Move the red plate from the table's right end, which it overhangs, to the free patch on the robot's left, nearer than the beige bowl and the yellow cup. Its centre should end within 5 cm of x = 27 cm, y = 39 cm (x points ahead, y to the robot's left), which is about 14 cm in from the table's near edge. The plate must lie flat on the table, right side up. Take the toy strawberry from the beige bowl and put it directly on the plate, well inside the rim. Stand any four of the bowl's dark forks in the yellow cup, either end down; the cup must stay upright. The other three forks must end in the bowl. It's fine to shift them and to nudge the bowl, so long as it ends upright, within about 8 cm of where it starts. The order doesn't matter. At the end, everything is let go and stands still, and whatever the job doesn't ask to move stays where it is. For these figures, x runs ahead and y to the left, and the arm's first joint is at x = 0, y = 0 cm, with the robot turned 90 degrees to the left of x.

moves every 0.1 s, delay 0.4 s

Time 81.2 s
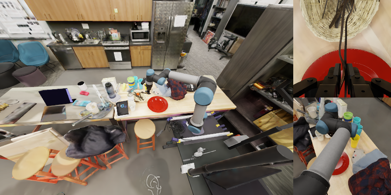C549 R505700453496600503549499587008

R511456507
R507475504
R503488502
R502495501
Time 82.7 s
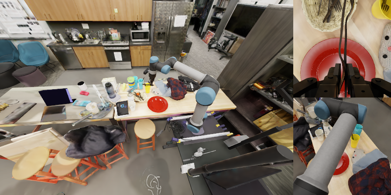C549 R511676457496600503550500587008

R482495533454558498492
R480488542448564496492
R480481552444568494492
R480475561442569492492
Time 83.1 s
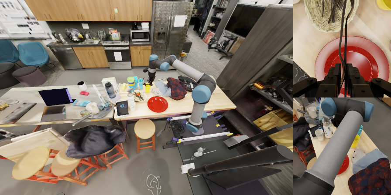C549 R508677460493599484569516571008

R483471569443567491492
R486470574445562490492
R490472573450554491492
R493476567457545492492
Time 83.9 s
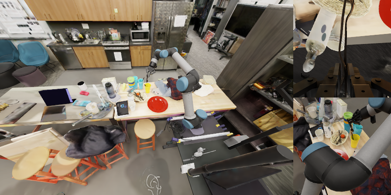C549 R500666486454561435588518455008

R499502506497503499492
R499503503
R499503502
R499503502
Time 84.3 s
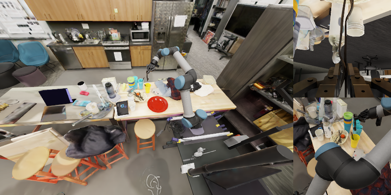C549 R500663494445551434579506439008

R500503501
R500502501
hold
hold
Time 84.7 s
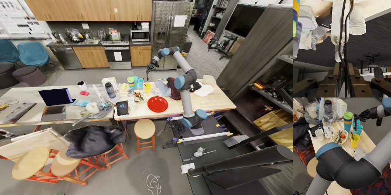C549 R500663495444551434578505437008

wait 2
R500509502
R499533507
R498566511
R500598511
R503618506
R507620499
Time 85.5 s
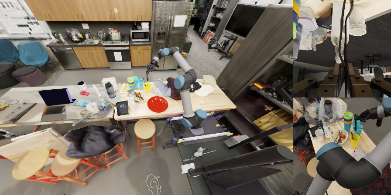C549 R499665495444551434578505437008

R508600494
R507568493
R505539494
R503518496
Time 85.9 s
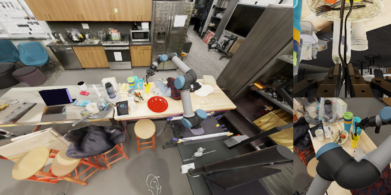C549 R499689498444551434578504437008

R502506497
R501500498
R501497499
R500496500
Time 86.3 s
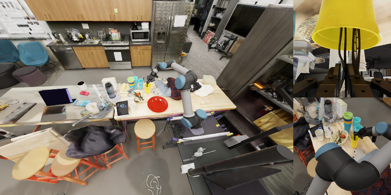C549 R501706497444551434578504437008

R500497500
R500498500
hold
hold
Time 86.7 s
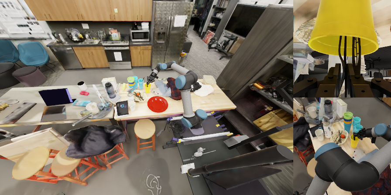C549 R501707497444551434578505437008

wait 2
R500500500500500500522
R500500500500500500522
R500500500500500500522
R500500500500500500522
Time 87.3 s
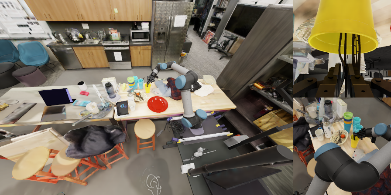C549 R501706496444551434578505437008

R500500500500500500514
hold
hold
hold
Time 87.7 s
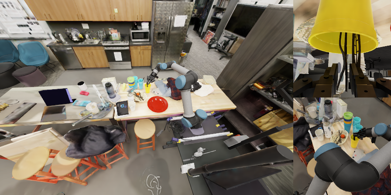C549 R501706496444551434578505437030

hold
hold
hold
hold
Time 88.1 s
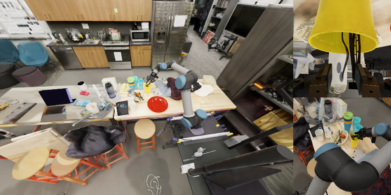C549 R501706496444551434578505437030

R503493504
R506485507
R507465509
R508448510
R502432504499500500512
R496421497499500500512
R484420482499500500512
R472422470500500500512
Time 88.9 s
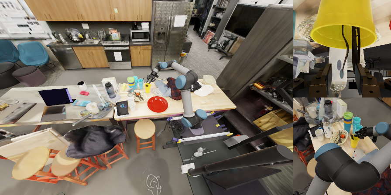C549 R502701498444551435578505437030

R474443472
R480461478
R488478486
R493489492
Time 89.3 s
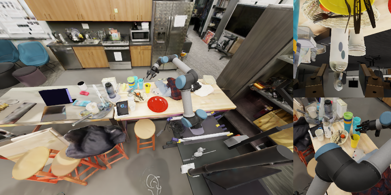C549 R501682497444551434578505437042

R496494496
R498497497
R499498498
hold
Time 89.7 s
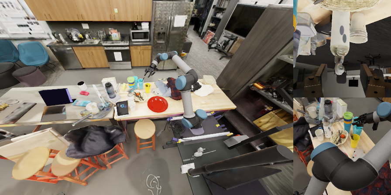C549 R496673492444551435578505437042

hold
hold
hold
hold
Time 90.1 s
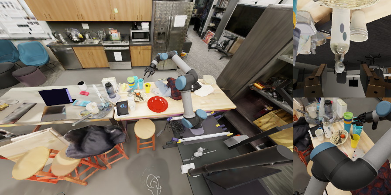C549 R496672491444551435578505437042

R500503499500499500500
R499506495503497500500
R498512488508493500500
R496519481514488501500
R495525473520483501500
R494532467526478502500
R493537463532474502500
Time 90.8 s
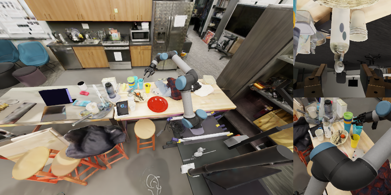C549 R496673490445552434579506439042

R492541460536471503500
R492544460540468503500
R492544460544466504500
R492543462546465504500
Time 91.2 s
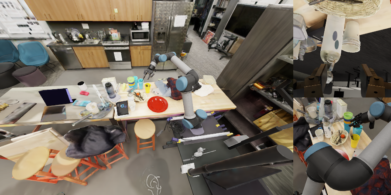C549 R494679484454562437587516453042

R491540464548465504500
R491535467549466504500
R491528469550467504500
R492521471550468504500
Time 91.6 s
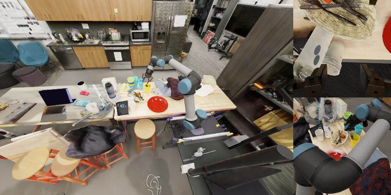C549 R493690473467580450594530486042

R493513472549470504500
R495506473547473504500
R497499474544476505500
R500494475541479505500
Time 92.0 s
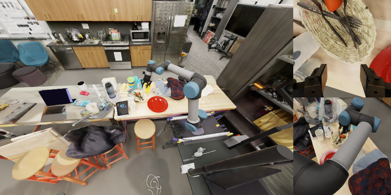C549 R491698465474594478591531526042

R502490476537482504500
R504488478533485504500
R505488480528488503500
R505489484522491503500
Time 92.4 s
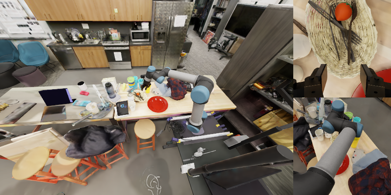C549 R490699459472595509581519555042

R504492488516494502500
R503494493510496502500
R502497496506498501500
R501498498503499501500
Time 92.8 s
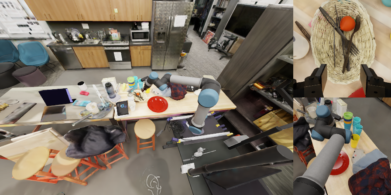C549 R491696453466589530573505568042

R500500500
hold
hold
hold
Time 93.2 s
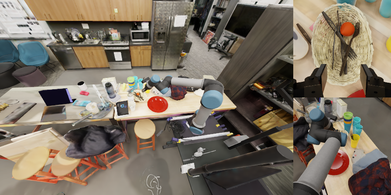C549 R491695451464586536571501571042

hold
hold
R493520503496500502500
R479560509487500508500
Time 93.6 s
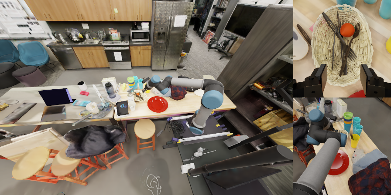C549 R491695451463586536571500571042

R470598513478501514500
R470606513476501515500
R478585510481501513500
R487556506487501508500
R494531503493500505500
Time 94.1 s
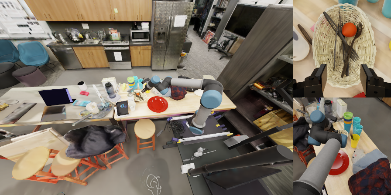C549 R488703452460586532570507571042

R498516502496500502500
R499509501
R500505501
R500503501
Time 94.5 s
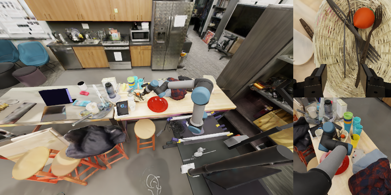C549 R483722455452585519569524568042

hold
hold
hold
hold
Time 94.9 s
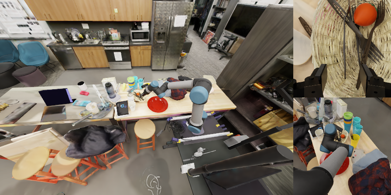C549 R483724455451585517569526568042

hold
R498505500500500500474
R496510501500500500474
R494515501500500501474
R492518502
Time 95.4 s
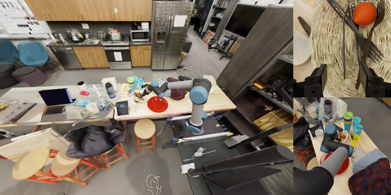C549 R483724455451585517569526567042

R492518501500500501486
R492518501
R492517500
R493516500
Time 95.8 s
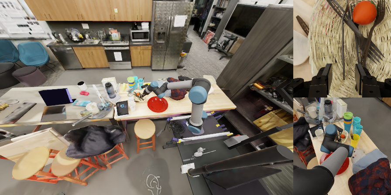C549 R482727455451585517569526567016

R494512499
R494510500
R494509500
R494508501
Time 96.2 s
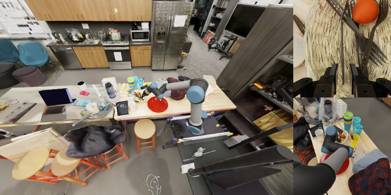C549 R481731456451585517569527567016

R494508501
R494507501
R494506501
R494505501
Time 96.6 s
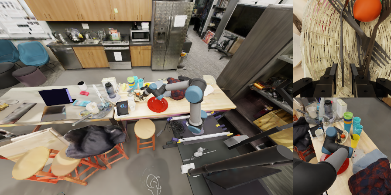C549 R480734456451585517569527567016

R495504501
R495504501
R495503501
R495503501
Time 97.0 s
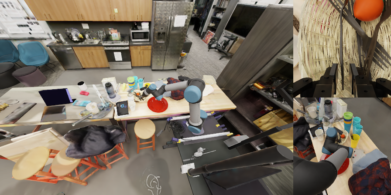C549 R479736456451585517569527567016

R496502501
R496502501
R496502500
R496502500
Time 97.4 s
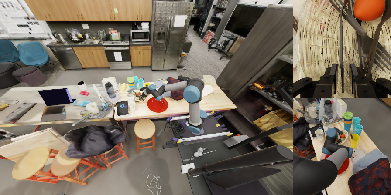C549 R478737456451585517569527567016

R496502500
R496502501
R496502501
R496502501
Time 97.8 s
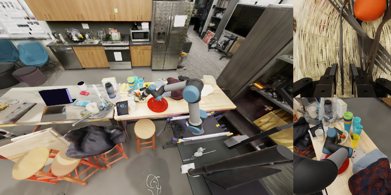C549 R477738457451585517569527567016

R496502501
R496501500
R497500500
R497500500
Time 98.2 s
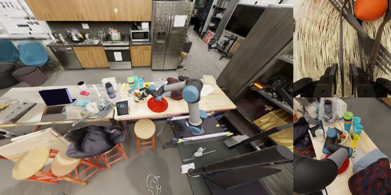C549 R477739457451585517569527567016

R498499500
R498499500
R498499500
hold
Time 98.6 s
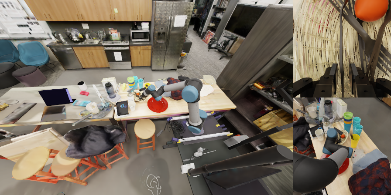C549 R476740457451585517569527567016

hold
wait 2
R501500500500499500484
R501500500500499500484
R501500500500499500484
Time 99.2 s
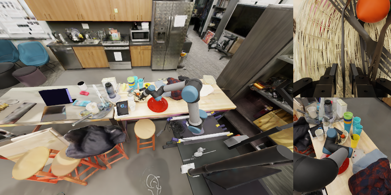C549 R476739457450585517569527567016

hold
R501500500500500500495
hold
hold
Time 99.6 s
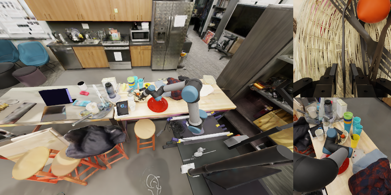C549 R476739457450585517568527568005

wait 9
R501494499
R502488497
R507472494
R512457491
R518441490
R522429490
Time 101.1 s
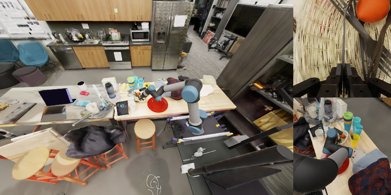C549 R476739457450585517568527568004

R525422495
R527417500
R528415507
R528414512
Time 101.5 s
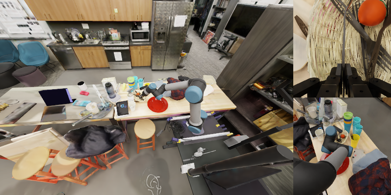C549 R479728455450585517569527568004

R521434511
R521433512
R521432514
R523425516
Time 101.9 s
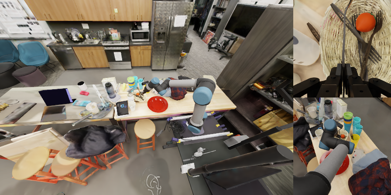C549 R486708455450585517569527568004

R525419517
R520436513
R514455509
R508473505
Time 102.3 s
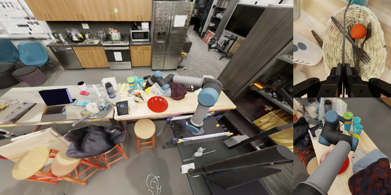C549 R491692459450585517569527568004

R504486502
R501492501
R500496501
hold
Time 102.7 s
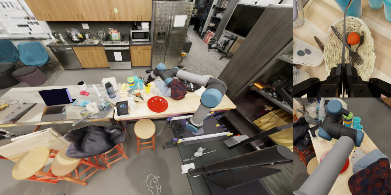C549 R495678462450585517569527568004

hold
R499502500
R499502499
R499502499
